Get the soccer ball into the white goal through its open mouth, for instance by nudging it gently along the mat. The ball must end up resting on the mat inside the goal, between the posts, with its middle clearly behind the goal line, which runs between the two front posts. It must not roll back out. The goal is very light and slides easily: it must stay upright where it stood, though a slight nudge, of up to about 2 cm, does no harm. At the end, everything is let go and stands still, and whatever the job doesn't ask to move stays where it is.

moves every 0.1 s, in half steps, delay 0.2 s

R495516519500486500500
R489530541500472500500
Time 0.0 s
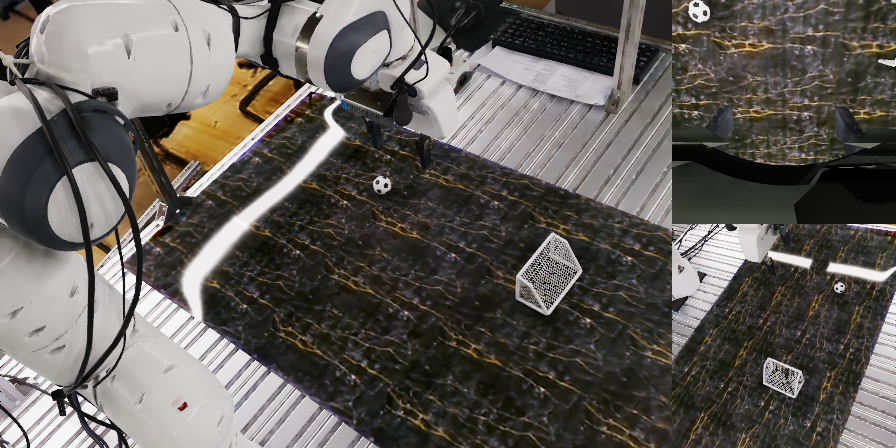C548 R490686443501600503577501436080e416586354

R479558576500450500500
R474580601497432499500
R474600621497418499500
R478614630497412499500
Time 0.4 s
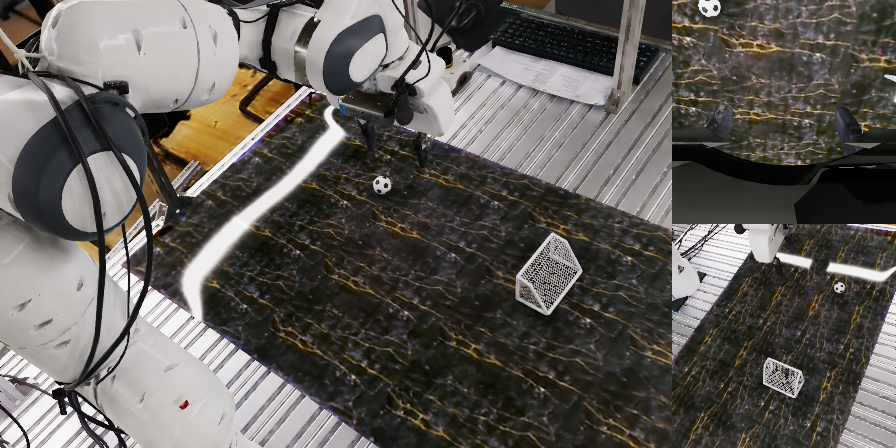C548 R487691448501600503586501449080e419587358

R484624630497408499500
R489630626496406500500
R493630615497408499500
R496628606497412499500
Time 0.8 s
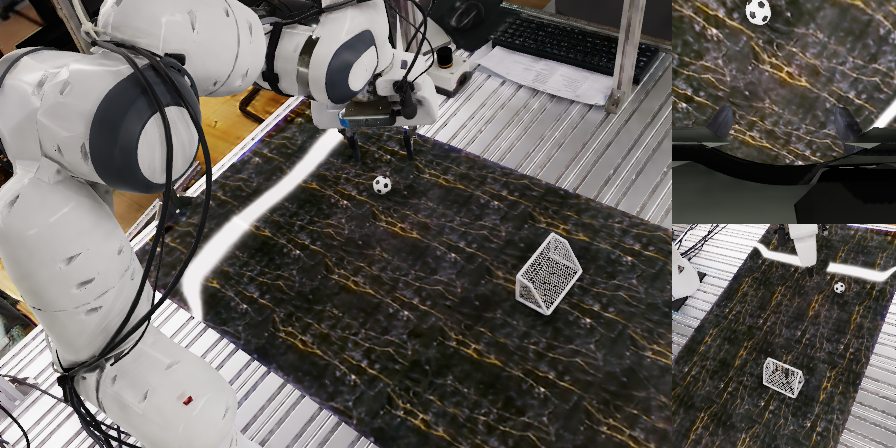C548 R481708465500600502599501490080e426592372

R500614589499422498500
R501602575499432498500
R505578560499446498500
R507560549499456498500
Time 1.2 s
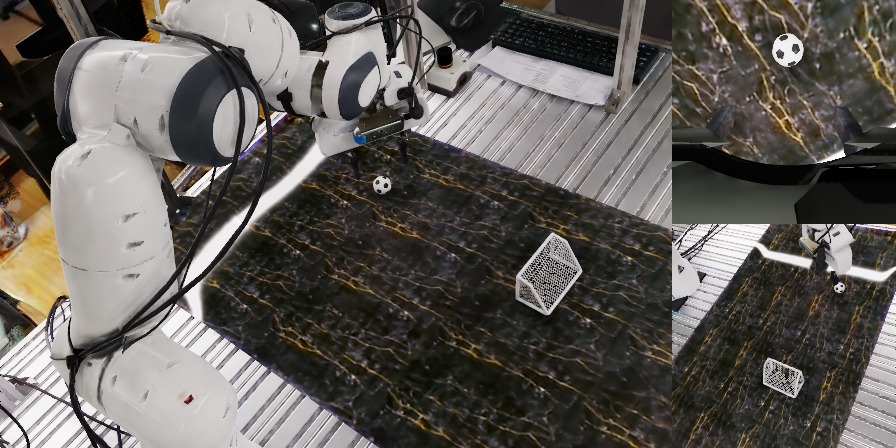C548 R478727478499600500595501532080e435601386

R510532535501472497500
R511514526501482497500
R509500518501490497500
R508496514501492497500
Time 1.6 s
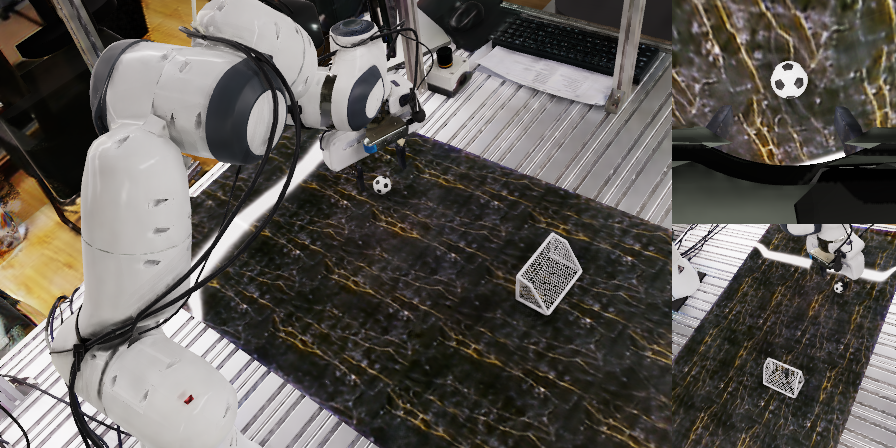C548 R477736483499600499587502549080e439608393

R507494512501494497500
R506496510
R504498509
R502500506
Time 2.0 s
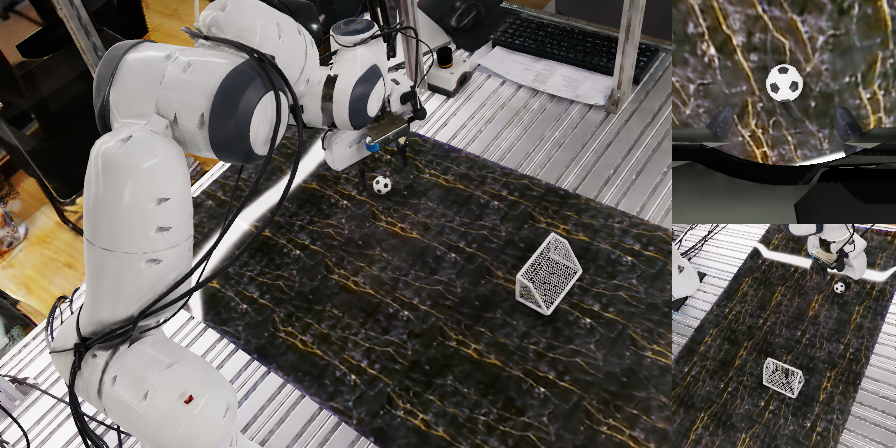C548 R478737484499600499586501551080e440608394

hold
hold
hold
hold
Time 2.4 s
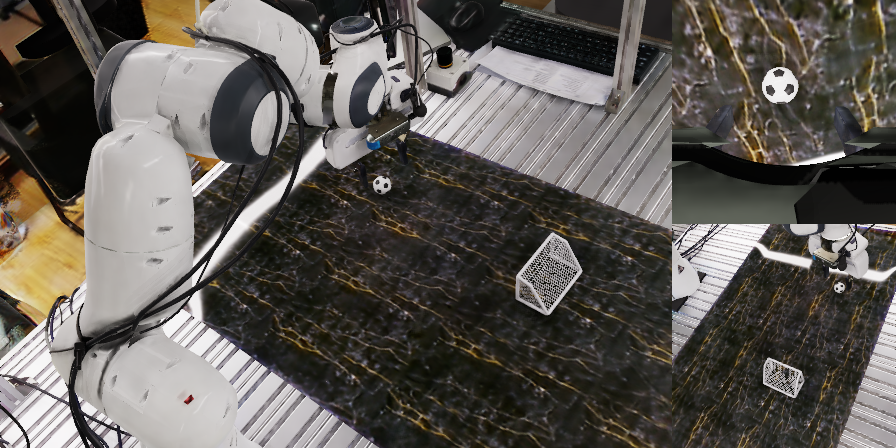C548 R478736485500600500585500553080e440609394

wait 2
R490508506
R480516515
R478540515
R485562515
R494568511502504499495
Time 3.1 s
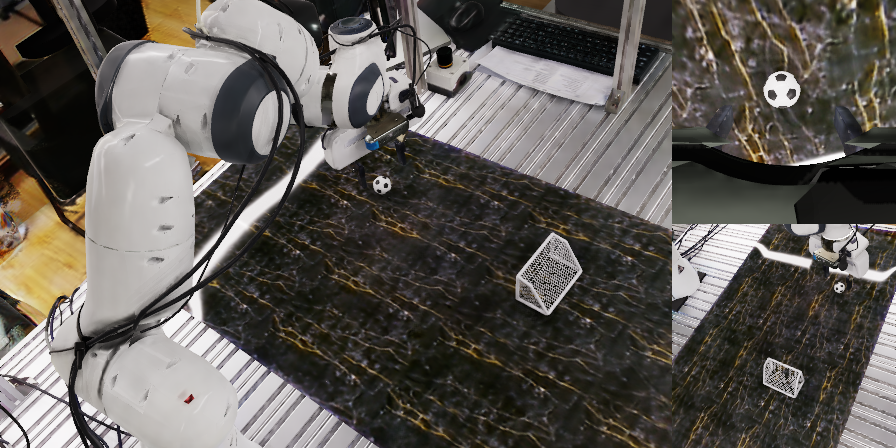C548 R477737486500600500584500554080e440610395

R501566508502506499495
R507544506502506499492
R509522505501506497492
R511506506503506497492
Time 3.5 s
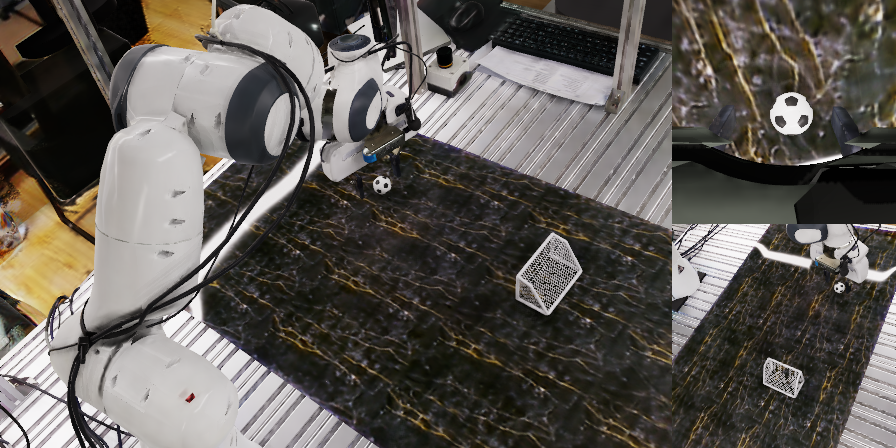C548 R474747487499600499584502555074e441614399

R510498504503506497492
R508498503503506497492
R507500501501506497492
R506500500501506497492
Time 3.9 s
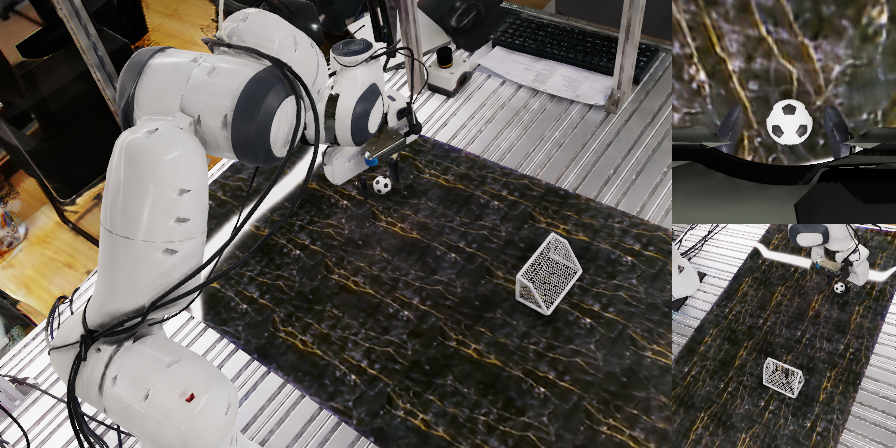C548 R475748487498600499583502555063e442615400

R504500498501504497492
R502500499502502499492
R497502499500502500492
R497502497500500500492
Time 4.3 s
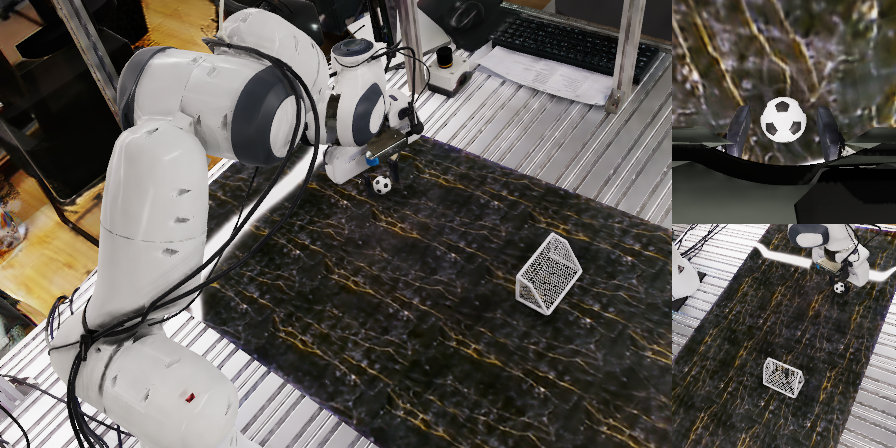C548 R476748488500600500585500553049e442615400

R497502497500500500492
R497502497500500500492
R498500496500500500492
R498500496500500500492
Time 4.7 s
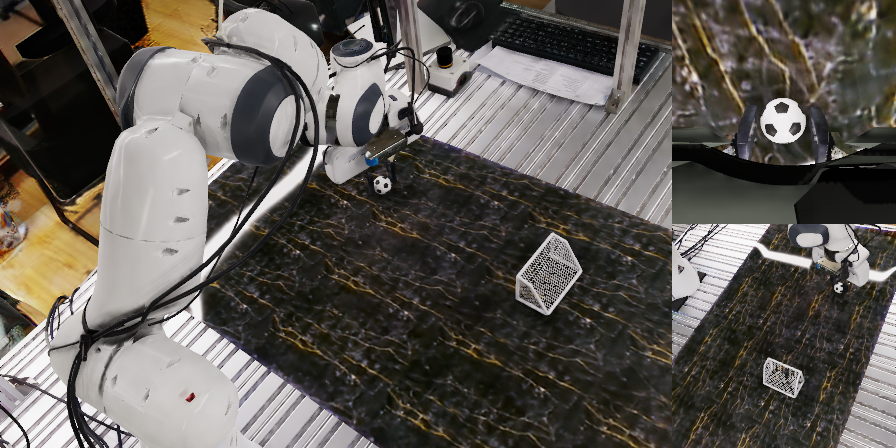C548 R476748488500600500585500553037e442615400

R498500496500500500495
R498500496500500500495
R500482496500500500506
R500464494
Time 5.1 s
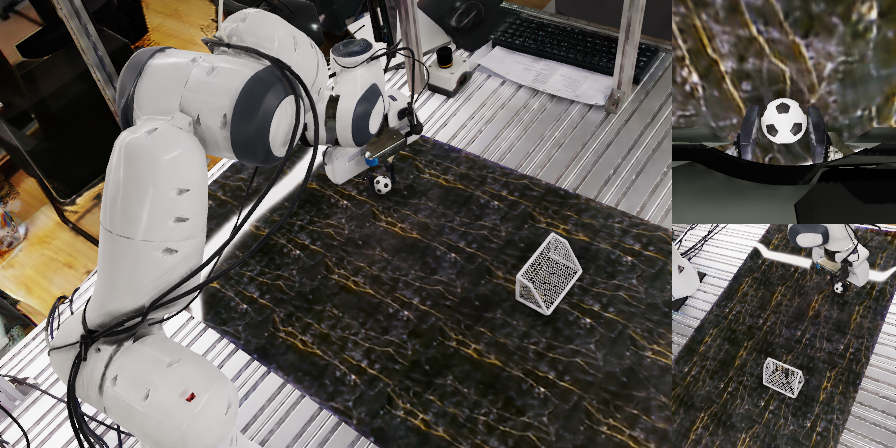C548 R476748488500600500585500552035e442615400

R509442485
R518422475
R515432472
R509450475
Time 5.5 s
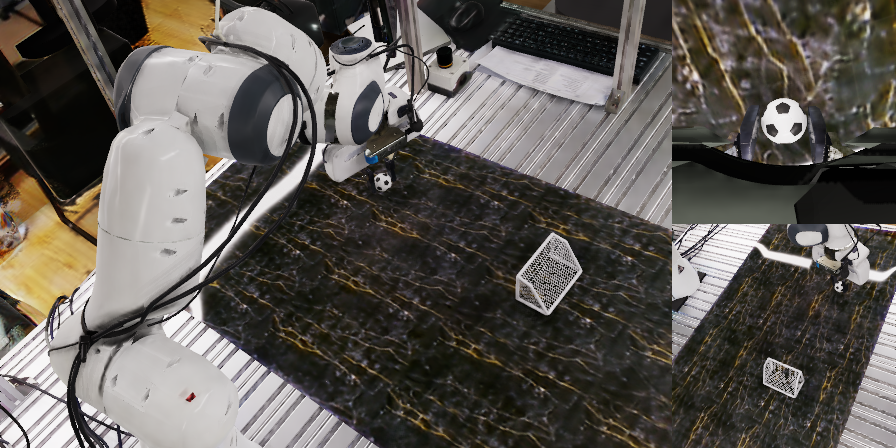C548 R477746488501600501585499552035e441614399

R500470478497498503500
R494484485496496506500
R495490487496496506500
R496488491496496506500
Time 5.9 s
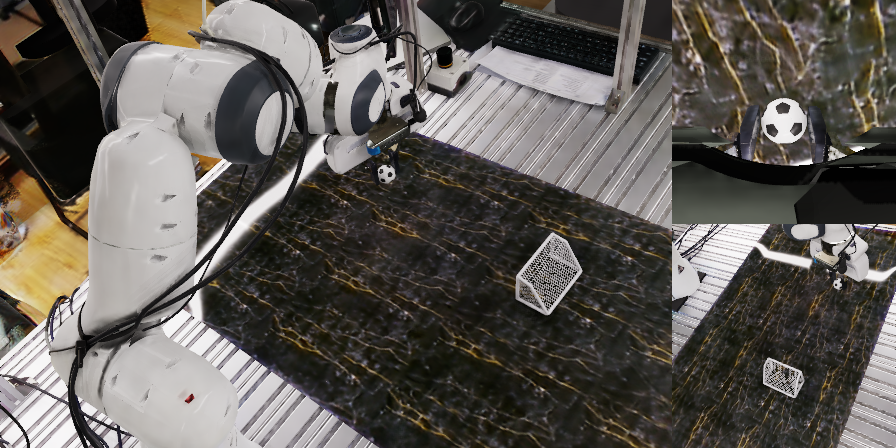C548 R479740486502600501586497551035e440610396

R496488495
R496488500
R496492502
R497496503
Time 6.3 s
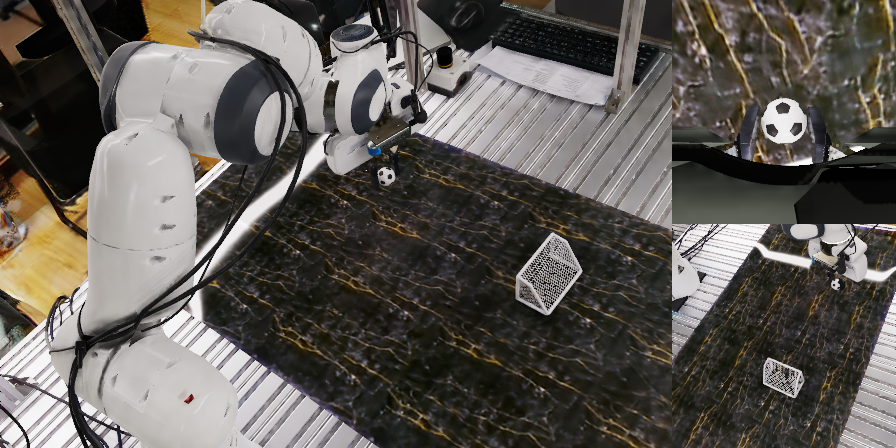C548 R479740485501600499585499552035e440610395

hold
hold
hold
hold
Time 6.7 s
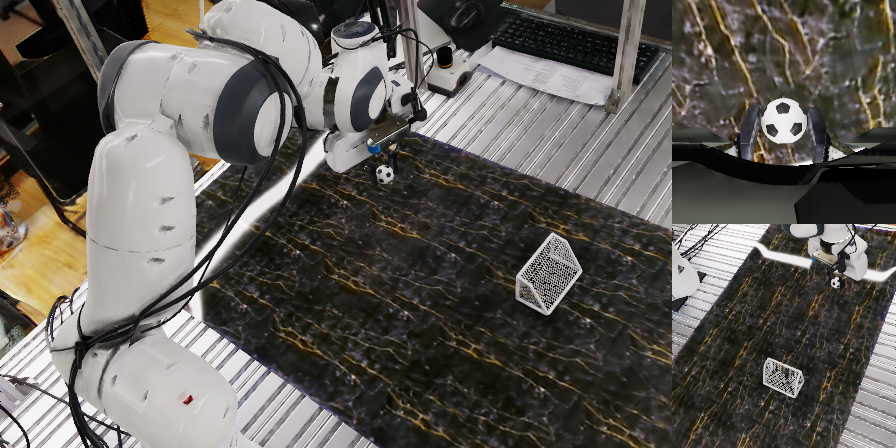C548 R478738485499600500585501553035e440609394

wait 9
R518502482493498494500
R539502463487496488500
R558502442482492482500
R573500431477490475500
R573498429475490476500
R568496429474490474500
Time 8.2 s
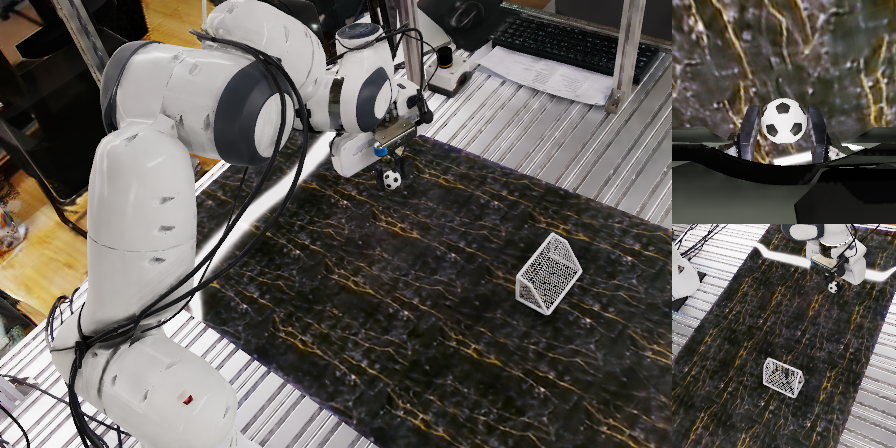C548 R483739480503600494584501554035e441610394

R568494429473490472500
R565494432475490471500
R566494430475492471500
R566496430475492471500
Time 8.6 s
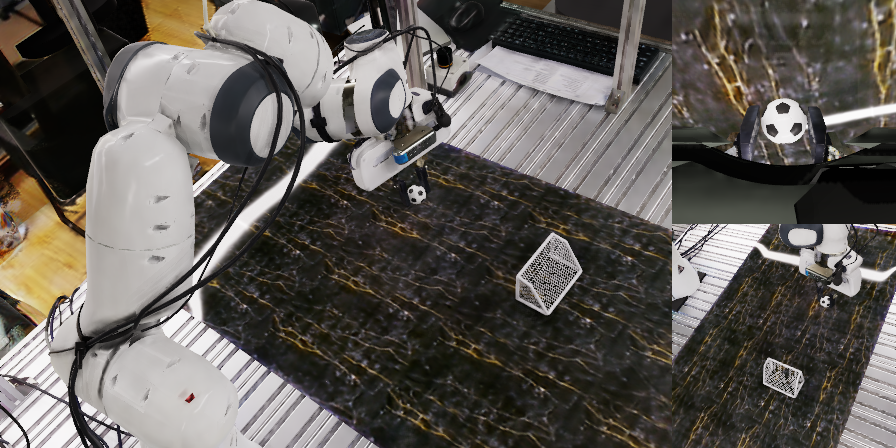C548 R492740470512598483581500559035e441610394

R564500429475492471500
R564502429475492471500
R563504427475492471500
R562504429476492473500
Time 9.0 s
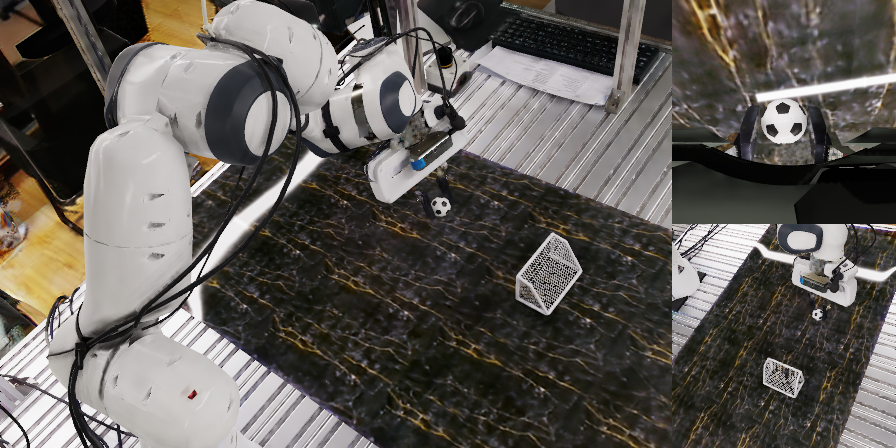C548 R503740460524593472577499563035e441610395

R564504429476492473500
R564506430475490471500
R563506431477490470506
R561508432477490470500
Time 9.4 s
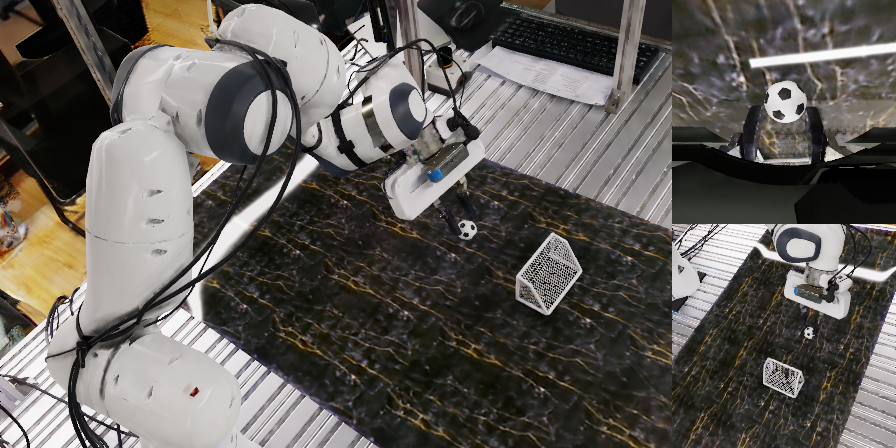C548 R514741448536585461574500567031e441612397

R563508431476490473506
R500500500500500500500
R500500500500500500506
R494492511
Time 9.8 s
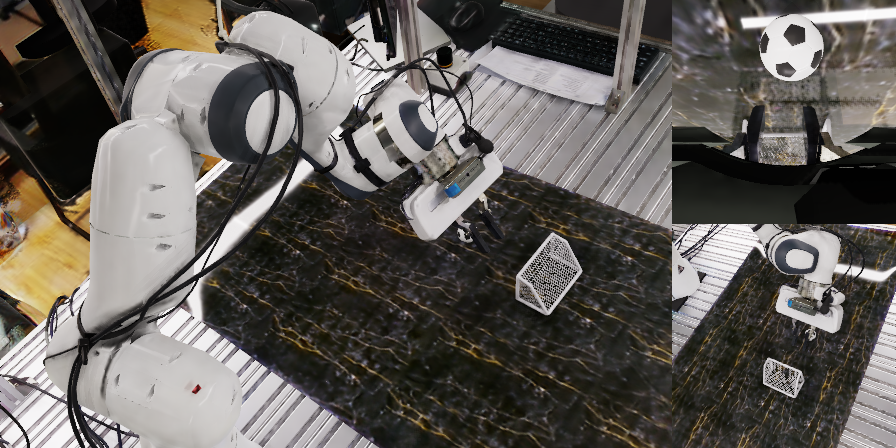C548 R524743438546575453571501570026e442614399

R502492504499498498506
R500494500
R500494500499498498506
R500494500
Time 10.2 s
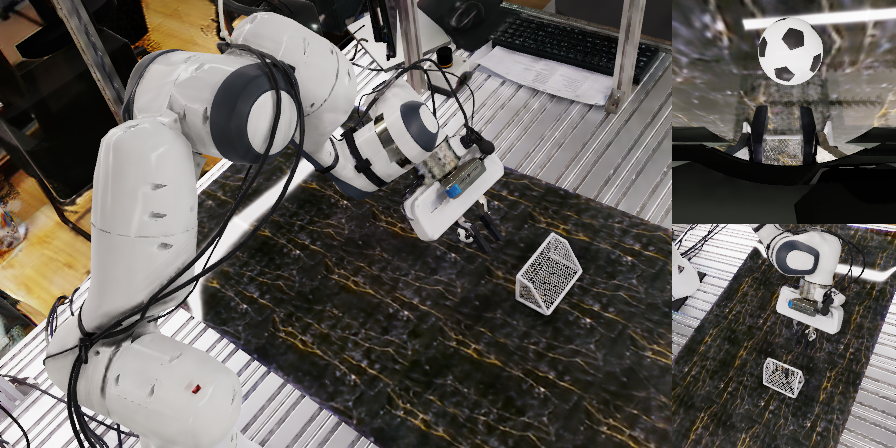C548 R523744439545576453571501570022e442615399

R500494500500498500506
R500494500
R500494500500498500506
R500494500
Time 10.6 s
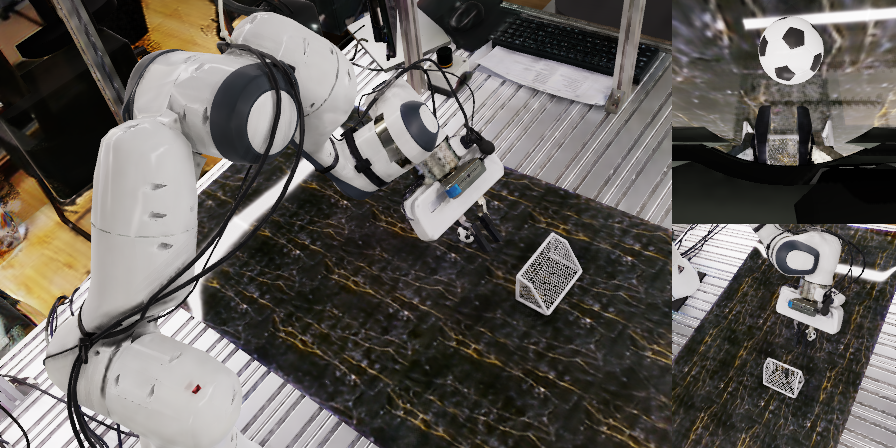C548 R523744439545576453571501570016e442615399

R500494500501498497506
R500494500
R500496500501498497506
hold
